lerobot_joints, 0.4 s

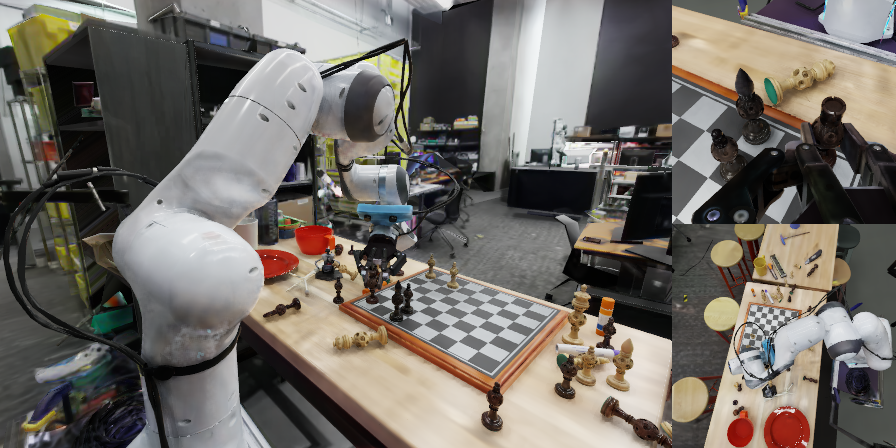R joints 3 38 19 -91 -18 68 0, 428 81 77, -74 -44 -51, -49 87 -5, 25. Camera -97 -389 391, 64 73 -24, 75 -66 0
{"j1.pos": 2.7, "j2.pos": 38.1, "j3.pos": 18.9, "j4.pos": -90.7, "j5.pos": -17.9, "j6.pos": 67.8, "j7.pos": -0.4, "grip.pos": 30}

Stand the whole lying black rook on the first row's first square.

{"j1.pos": 3.0, "j2.pos": 39.4, "j3.pos": 19.4, "j4.pos": -90.2, "j5.pos": -17.5, "j6.pos": 69.4, "j7.pos": -0.6, "grip.pos": 0}
